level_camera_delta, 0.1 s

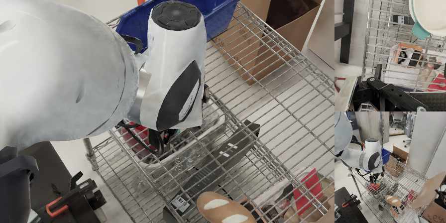R 27 775 439, 4 100 2, 66 -4 75, 88. Camera 892, 0 85 53, 100 0 0

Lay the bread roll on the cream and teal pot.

R520491461499497503500
